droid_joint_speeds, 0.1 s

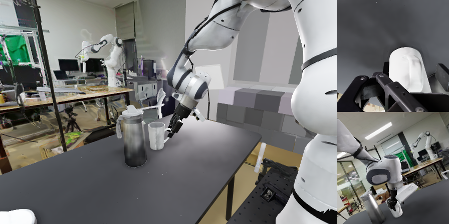R joints -22 27 9 -123 55 151 -117, 589 -84 76, 30 39 -87, -80 60 -1, 70. Camera 20 426 430, 71 -63 -30, -66 -75 0

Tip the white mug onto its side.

[0.00, 0.00, -0.01, 0.00, 0.00, 0.00, -0.01, 0.20]
